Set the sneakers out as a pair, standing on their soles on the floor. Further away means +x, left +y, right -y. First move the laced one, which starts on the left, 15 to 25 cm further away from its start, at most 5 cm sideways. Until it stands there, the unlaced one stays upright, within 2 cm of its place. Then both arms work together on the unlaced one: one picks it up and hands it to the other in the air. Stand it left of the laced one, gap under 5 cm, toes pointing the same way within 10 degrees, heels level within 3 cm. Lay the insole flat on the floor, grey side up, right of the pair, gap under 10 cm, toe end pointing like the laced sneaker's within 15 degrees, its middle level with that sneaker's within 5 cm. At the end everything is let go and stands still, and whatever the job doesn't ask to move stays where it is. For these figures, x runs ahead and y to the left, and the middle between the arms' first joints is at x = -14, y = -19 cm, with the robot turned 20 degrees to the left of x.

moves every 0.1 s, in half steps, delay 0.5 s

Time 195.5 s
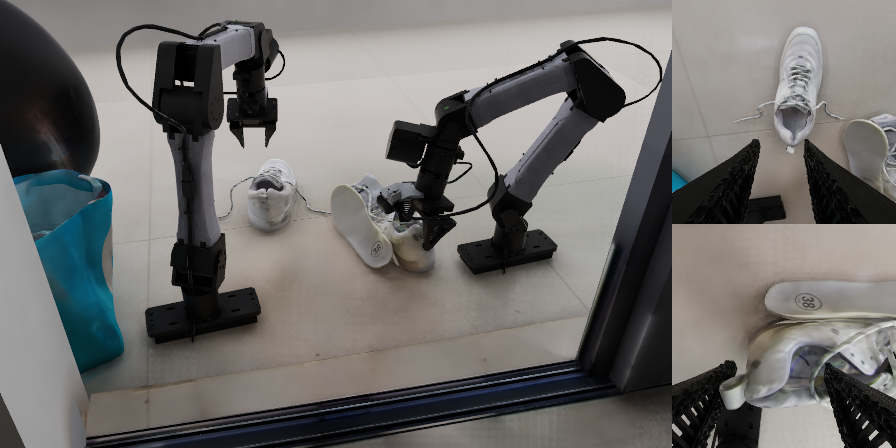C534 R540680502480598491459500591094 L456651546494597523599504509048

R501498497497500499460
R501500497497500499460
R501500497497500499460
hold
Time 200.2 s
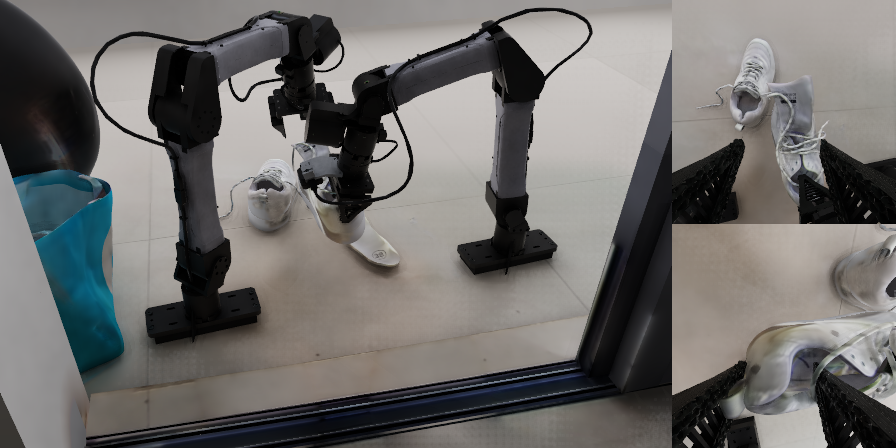C534 R502664503480597515476480595070 L484637536502591542598491517080

R468474528521504515490 L499504498
R470474527521504515490 L499504498
R468474528521504515490 L499504498
R472476526519502516490 L499504498
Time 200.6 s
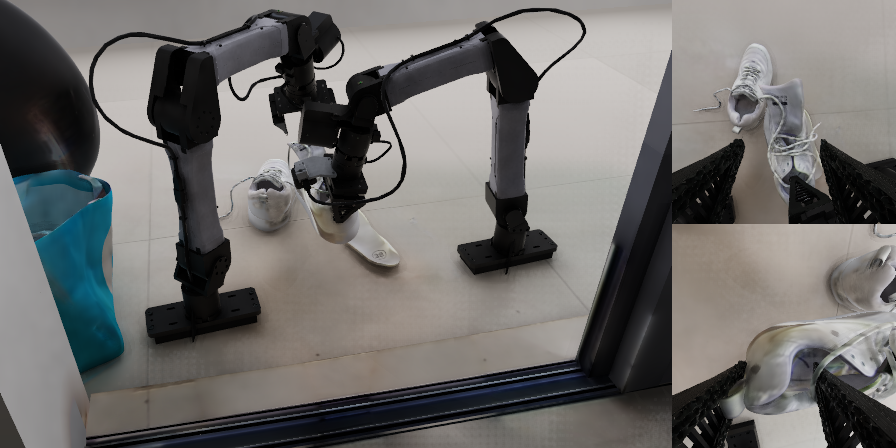C534 R500664503480597516478479595070 L485636537503590544598489517080

R477482524516502513490 L499504498
R486488520512502508490 L499504498
R493490516510502505490 L499504498
R497494510507500502490 L501504497
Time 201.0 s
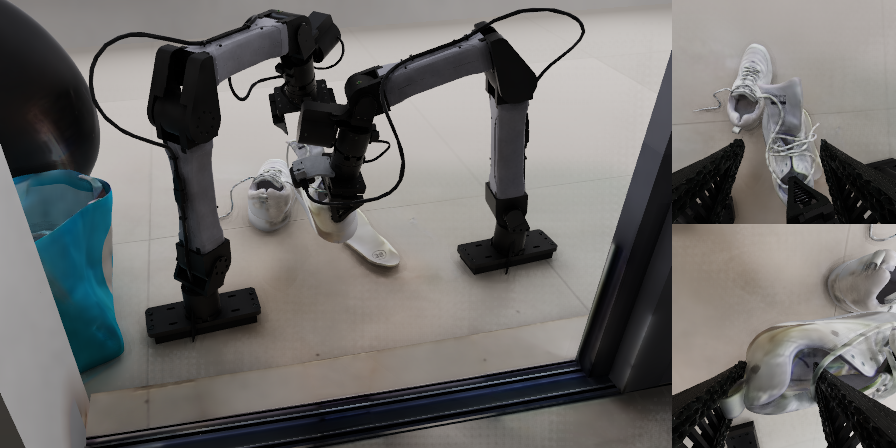C534 R499663503478596518478477595070 L485636537503590544598489517080

R500496504 L501504497
L499504498
L499504498
L499504498
